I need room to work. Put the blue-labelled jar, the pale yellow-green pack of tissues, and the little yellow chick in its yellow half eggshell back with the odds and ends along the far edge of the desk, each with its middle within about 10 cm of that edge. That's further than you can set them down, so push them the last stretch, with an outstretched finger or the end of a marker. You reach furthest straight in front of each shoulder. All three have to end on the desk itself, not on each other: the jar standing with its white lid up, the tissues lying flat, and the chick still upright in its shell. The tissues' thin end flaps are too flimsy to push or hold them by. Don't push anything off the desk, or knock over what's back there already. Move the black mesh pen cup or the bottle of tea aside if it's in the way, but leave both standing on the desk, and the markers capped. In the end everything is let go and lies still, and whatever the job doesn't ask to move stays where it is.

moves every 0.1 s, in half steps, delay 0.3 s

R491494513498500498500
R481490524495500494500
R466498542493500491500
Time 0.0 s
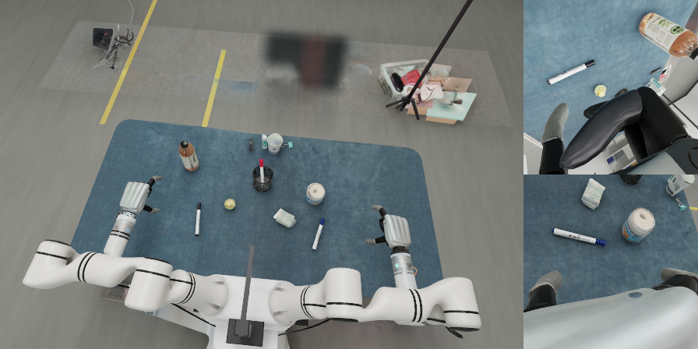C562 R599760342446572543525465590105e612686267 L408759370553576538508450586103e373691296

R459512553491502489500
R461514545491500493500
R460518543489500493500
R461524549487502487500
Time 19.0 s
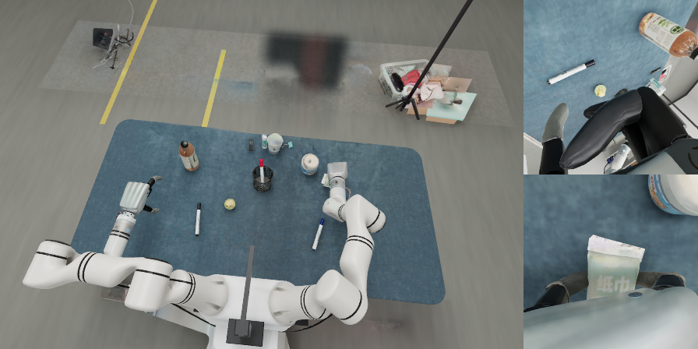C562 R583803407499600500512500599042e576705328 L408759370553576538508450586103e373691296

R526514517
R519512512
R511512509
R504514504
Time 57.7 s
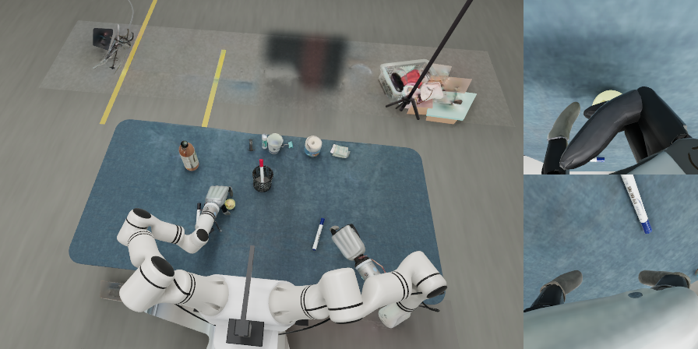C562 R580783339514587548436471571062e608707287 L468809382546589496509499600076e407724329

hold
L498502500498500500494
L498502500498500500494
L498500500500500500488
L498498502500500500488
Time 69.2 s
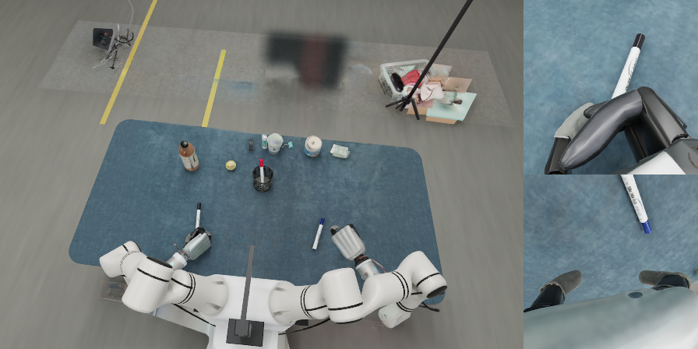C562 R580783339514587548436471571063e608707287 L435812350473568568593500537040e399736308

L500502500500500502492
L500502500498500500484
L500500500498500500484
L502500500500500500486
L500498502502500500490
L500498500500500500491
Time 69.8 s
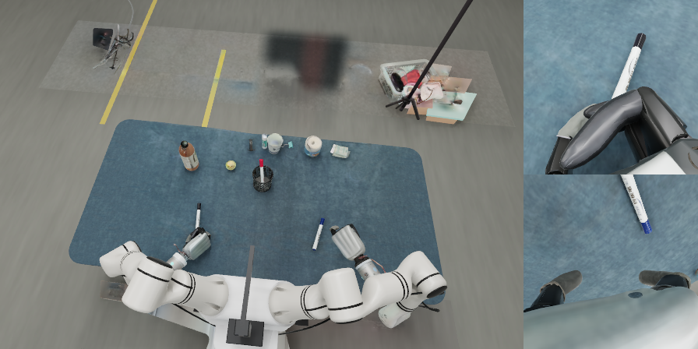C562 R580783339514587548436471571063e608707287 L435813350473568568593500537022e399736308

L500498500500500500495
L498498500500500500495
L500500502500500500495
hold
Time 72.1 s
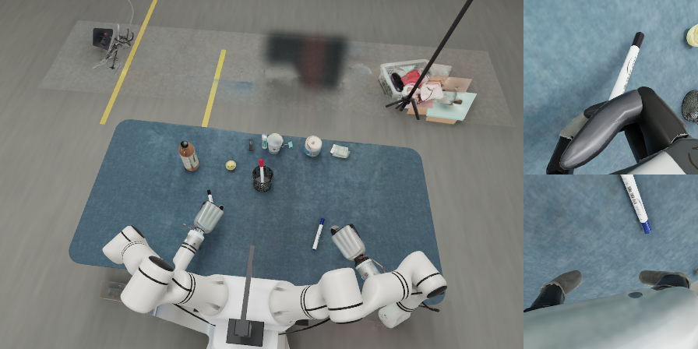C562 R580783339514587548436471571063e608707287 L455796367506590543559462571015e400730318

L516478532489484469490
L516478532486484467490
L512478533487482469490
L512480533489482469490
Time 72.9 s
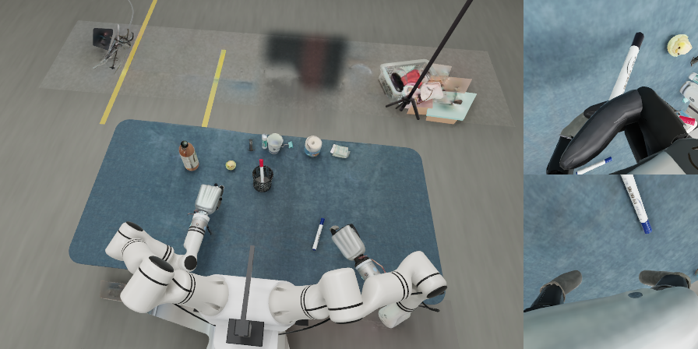C562 R580783339514587548436471571063e608707287 L461787380539586533518458589015e401728320

L506486534487482469490
L506486536489484469490
L504488536489484469490
L502490538489482469490
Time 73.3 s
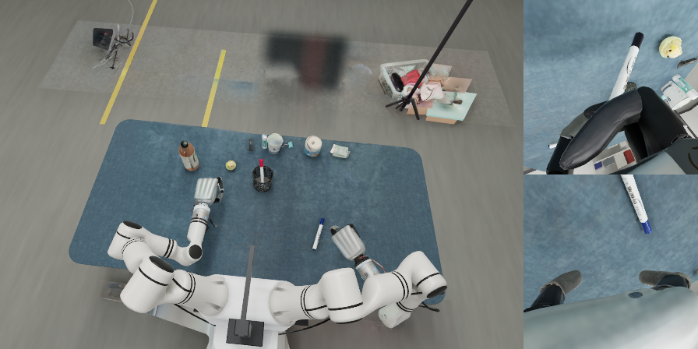C562 R580783339514587548436471571063e608707287 L462784386554578531497465593015e401728321

L502492538489482469490
L504496538489482469490
L502498522492490481490
L502502520494492485490
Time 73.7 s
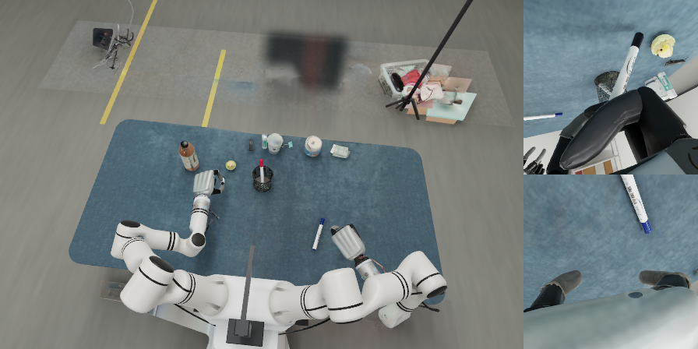C562 R580783339514587548436471571063e608707287 L463781394566567533478475594015e401728321

L502504522494492485490
L500504522495492487490
L504502516495494487490
L503502510495496492490
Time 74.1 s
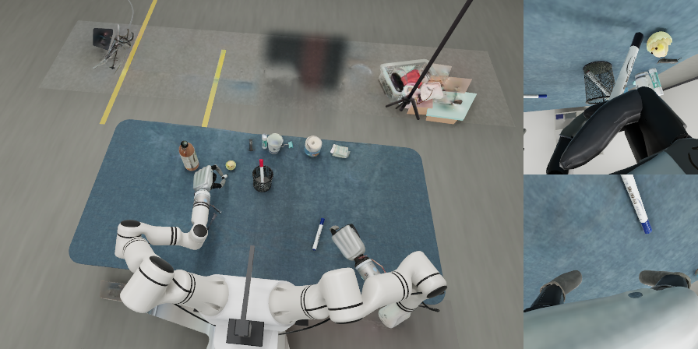C562 R580783339514587548436471571063e608707287 L463781399573558535467485593015e402728322

L501504508497498494490
L501506510497496492490
L499508512497496492490
L499508512497496492490
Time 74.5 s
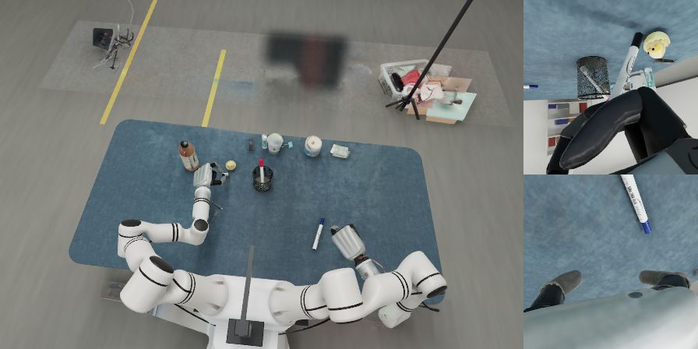C562 R580783339514587548436471571063e608707287 L463781403576554537462490592015e403729322

L501504508
hold
hold
hold
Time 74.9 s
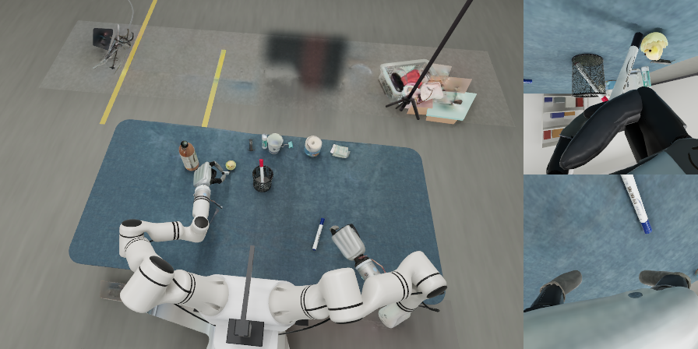C562 R580783339514587548436471571063e608707287 L463782405577551538459494591015e404729322

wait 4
L504508514
L505516530
L506512540
L504504540
L502500536500500498490
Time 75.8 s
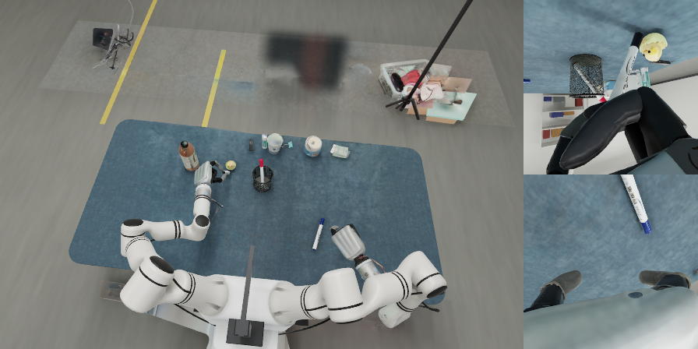C562 R580783339514587548436471571063e608707287 L464784407578550538459494591015e405729323

L500500520
L500502516
L500502518
L500500516500498498490
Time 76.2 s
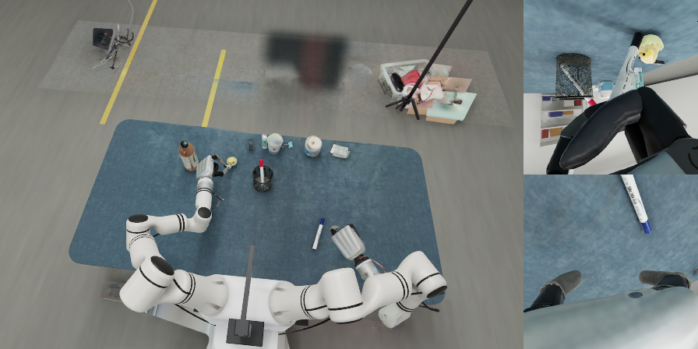C562 R580783339514587548436471571063e608707287 L465784414578550538459494591015e408728326

L502500514
L502502514
L502502514
L502502514
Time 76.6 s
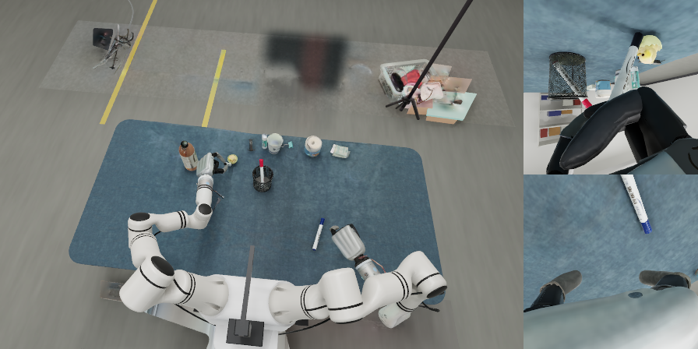C562 R580783339514587548436471571064e608707287 L465784418578549538459494591015e409728327

L501500508
hold
hold
hold
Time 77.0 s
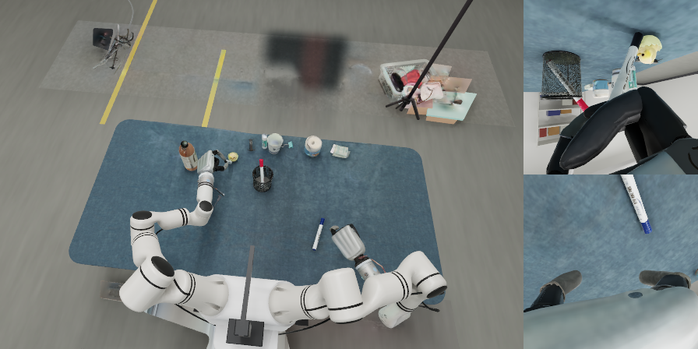C562 R580783339514587548436471571064e608707287 L465784420578549539459494591015e411728329

hold
L504500498
L510500495
L510500515
L507500531
L502500534
L500502520
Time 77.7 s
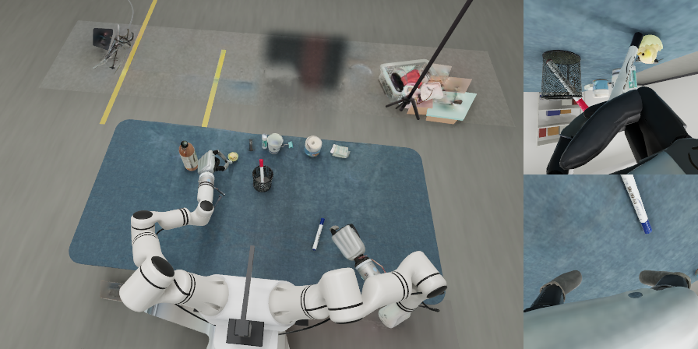C562 R580783339514587548436471571064e608707287 L466784421578549539459495591015e412728329

L502502516
L502500518
L502500518
L502502516
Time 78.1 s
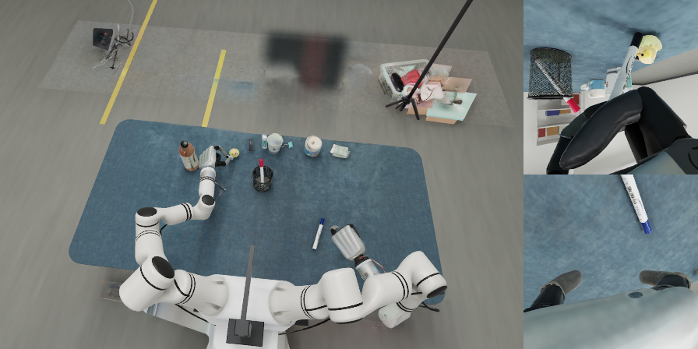C562 R580783339514587548436471571064e608707287 L466784426578549539459495591015e415727331

L502502514
L502502514
L500502514
L501502508
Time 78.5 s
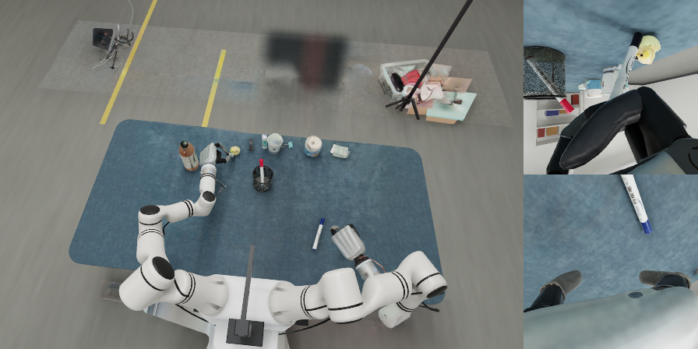C562 R580783339514587548436471571064e608707287 L467784430578549539459495591015e417726333

hold
hold
hold
hold
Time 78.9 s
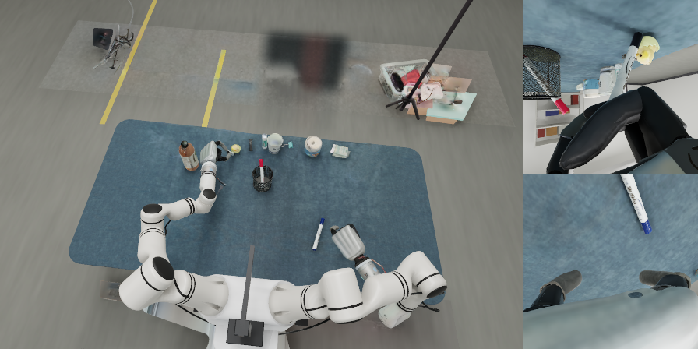C562 R580783339514587548436471571064e608707287 L467784432578549539459494591015e418726333

L511502495
L521500490
L517500508
L507502529498502498490
L500502522
L498502520
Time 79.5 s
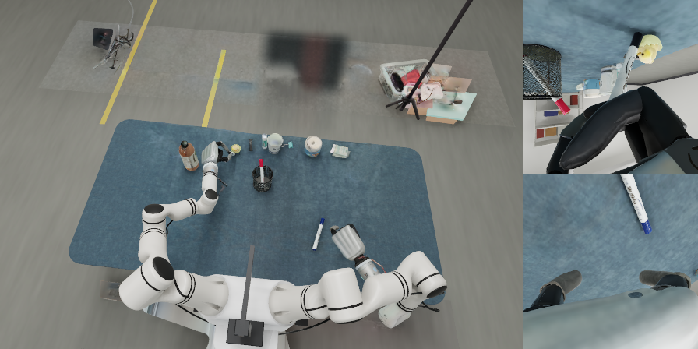C562 R580783339514587548436471571064e608707287 L469784432578549539458494591015e420726334

L499502524
L497502525
L497502512
L499502510
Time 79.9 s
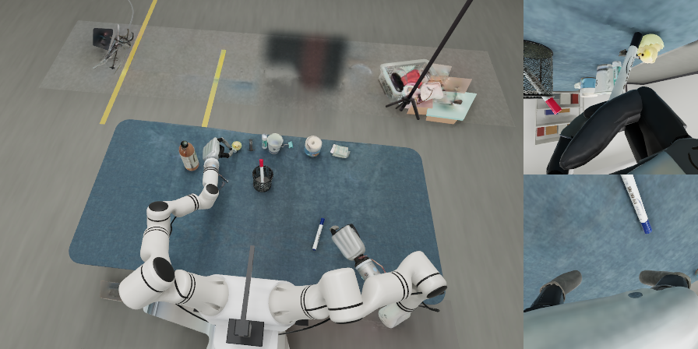C562 R580783339514587548436471571064e608707287 L469784437579549538459495591015e423725335

L499502512
L498502514
L498502514
L500502514
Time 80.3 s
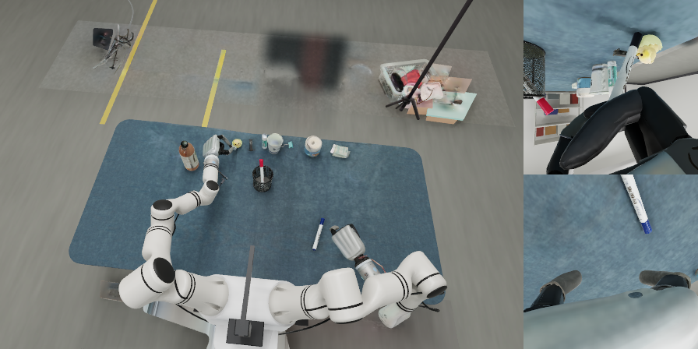C562 R580783339514587548436471571064e608707287 L469784440579549538459495591015e426724336

L499502510
L500502504
hold
hold
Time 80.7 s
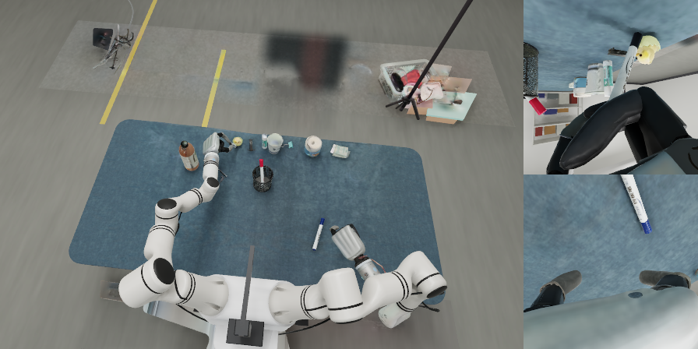C562 R580783339514587548436471571064e608707287 L469784443579549538459496591015e429724337

hold
L499496476503504508490
L499488454506510515490
L493488438511514523490
L487488435515516529490
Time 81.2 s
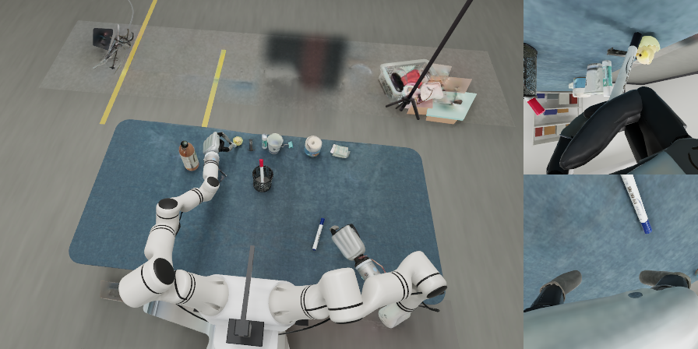C562 R580783339514587548436471571064e608707287 L469784442578550538460495591015e428724337

L489496459508508517490
L490498463508508519490
L491498451513514527490
L491502441513518531490
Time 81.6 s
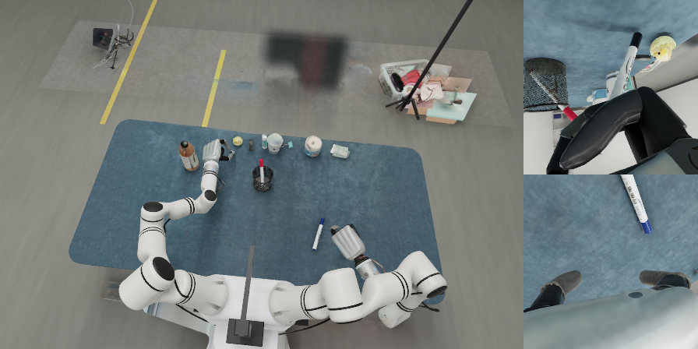C562 R580783339514587548436471571064e608707287 L469783430573559533471484594015e418724334

L488504443514518533490
L488506447516518532490
L488508447516518532490
L488510447513518531490
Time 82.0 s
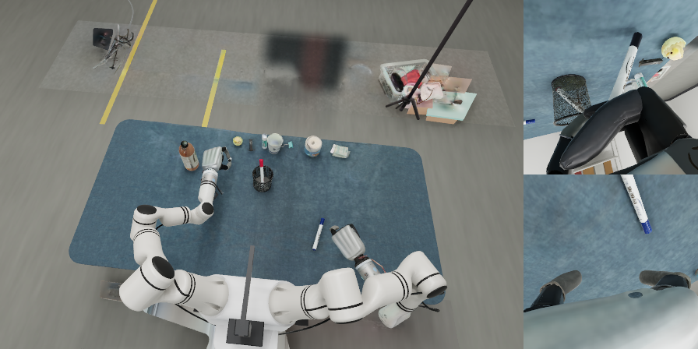C562 R580783339514587548436471571064e608707287 L469784420564570531485472595015e412724332

L486510447513518531490
L486514447514518533490
L486514449514518533490
L484514449513518531490
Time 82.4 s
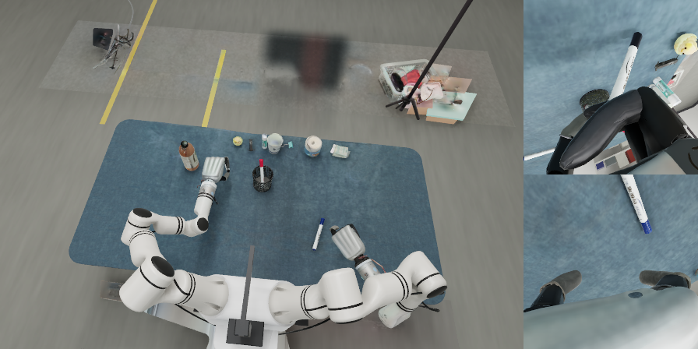C562 R580783339514587548436471571064e608707287 L467786409551580530506461592015e408725329

L480514450515516531490
L480518450515516531490
L482518450513518531490
L480518450513518531490
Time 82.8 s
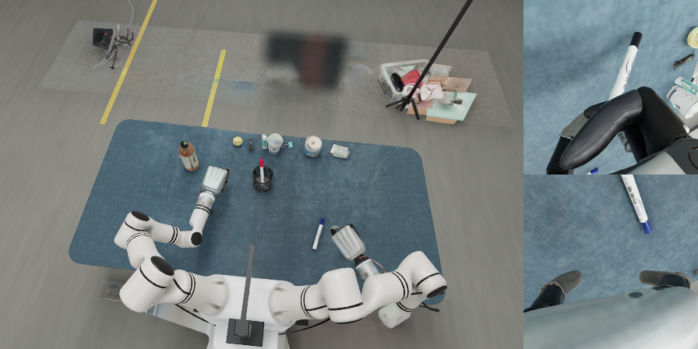C562 R580783339514587548436471571064e608707287 L465789398535588533528457586015e405725327

L477518452513518531490
L473520453513518531490
L473520453513518531490
L469518451514518533490
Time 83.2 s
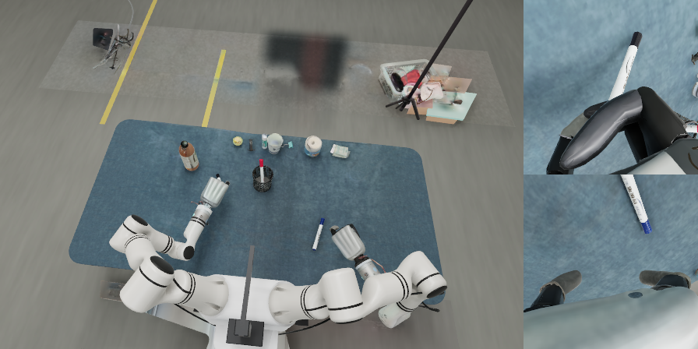C562 R580783339514587548436471571064e608707287 L462794388519590538549457576015e403727325

L469518451513518531490
L467520451513518531490
L465520452513518531490
L462520450513518531490
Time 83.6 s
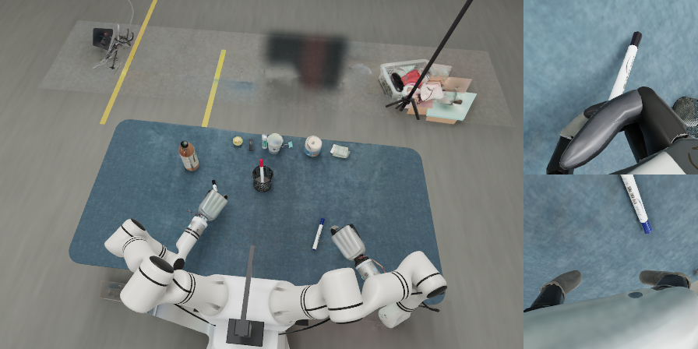C562 R580783339514587548436471571064e608707287 L457798377504589545568464565015e401727322

L460520450513518531490
L458520448513518531490
L458520448511516531490
L472512467506510517490
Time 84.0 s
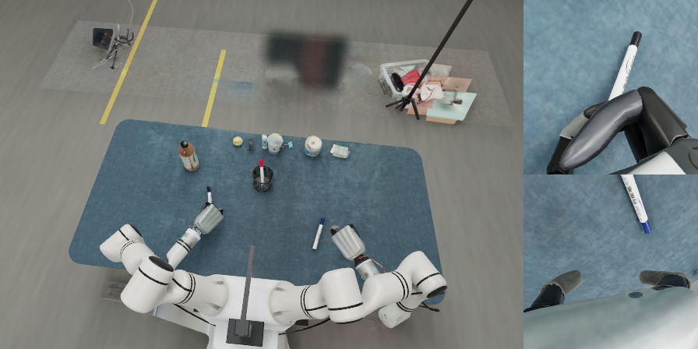C562 R580783339514587548436471571064e608707287 L450802367490583554582476551015e399729318

L477510472505508511490
L473510473510508515490
L474514469506508515490
L481510474503506512490
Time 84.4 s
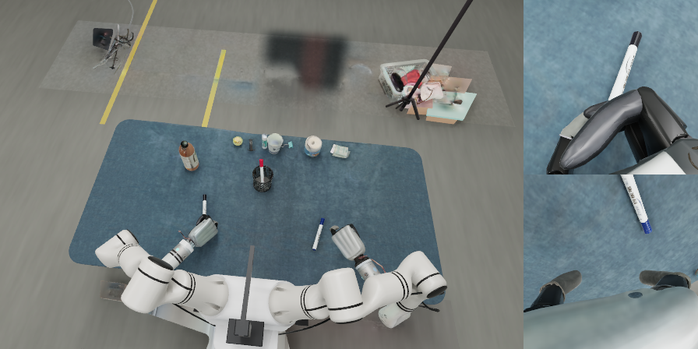C562 R580783339514587548436471571064e608707287 L443806359482577561590488541015e397730314

L484506486503504506490
L489506489502504504490
L491508491505502506490
L493510489503502506490
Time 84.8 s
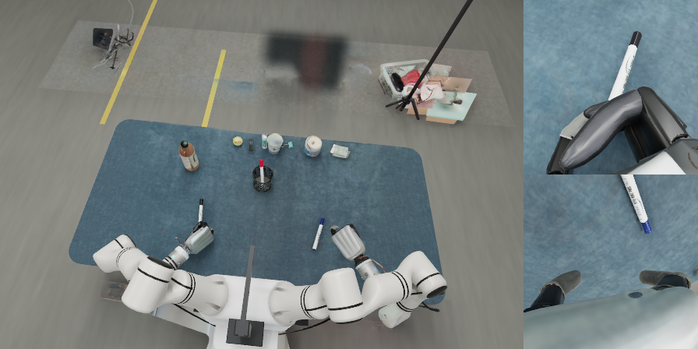C562 R580783339514587548436471571064e608707287 L439809354478573565593495537015e396731311

L493508491
L491508491502504504490
L493508491502504504490
L495506492
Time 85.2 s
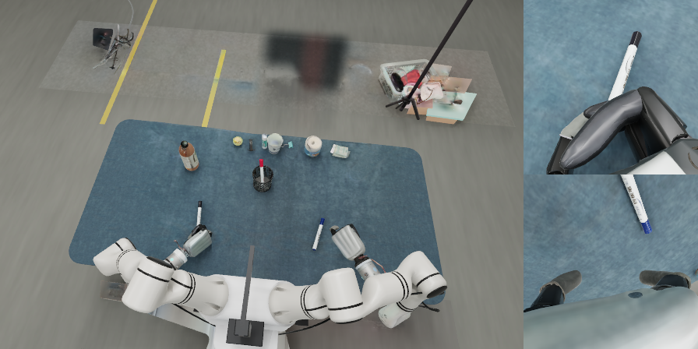C562 R580783339514587548436471571064e608707287 L437811352477571567594498535015e396732309

L498502496
hold
hold
hold
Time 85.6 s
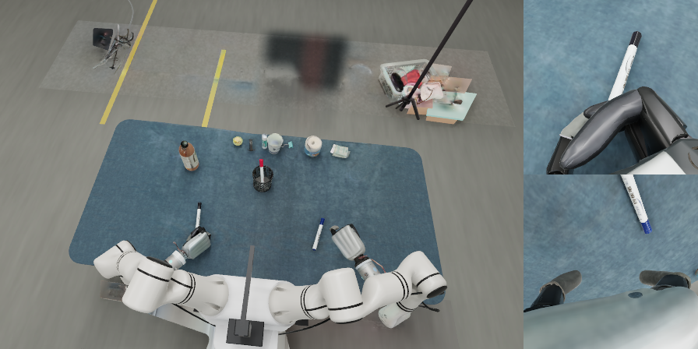C562 R580783339514587548436471571064e608707287 L436812351476569568594500533015e396733308

L500498498500500500540
L500498498500500500540
L500500500500500500540
L498500500500500500526
L498500500500500502515
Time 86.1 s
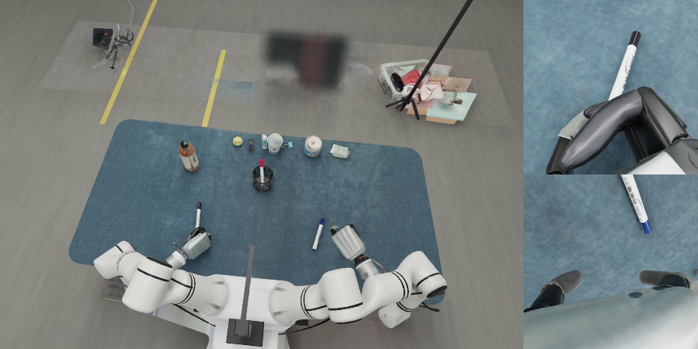C562 R580783339514587548436471571064e608707287 L436812350477569568594499533031e396733307

L498500500500500502507
hold
hold
hold
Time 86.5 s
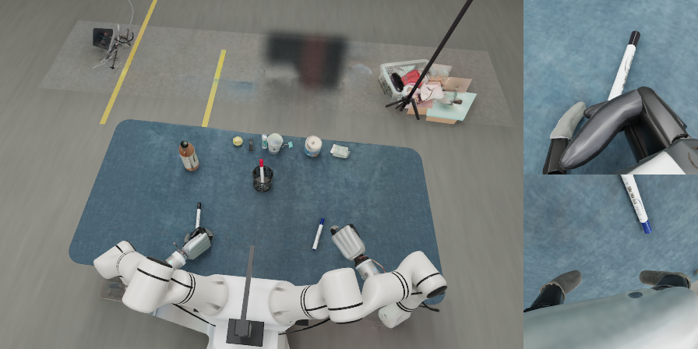C562 R580783339514587548436471571064e608707287 L436812350476569568594500533063e396733308

L494482505500498496500
L491464507497496490500
L483448514496492482500
L480444520494490479500
L471442525493488475500
L467440528493486471500
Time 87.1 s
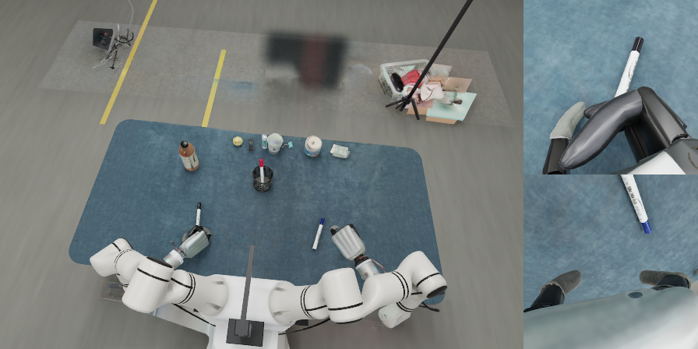C562 R580783339514587548436471571064e608707287 L434808351478572566593496535064e393730309

L459440531493486471500
L457440533493486471500
L463448530496490478500
L469456528498494486500
